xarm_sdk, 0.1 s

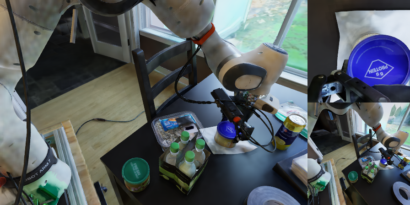R 624 -165 40, -13 5 -99, 35 94 0, 89. Camera 156 -402 593, 38 65 -66, 85 -52 -2
arm.set_servo_cartesian([623.7, -165.3, 40.1, 179.9, -7.9, 159.7])
arm.set_gripper_position(850)

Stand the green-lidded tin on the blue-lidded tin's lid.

arm.set_servo_cartesian([614.8, -163.3, 83.1, 180.3, -8.6, 159.8])
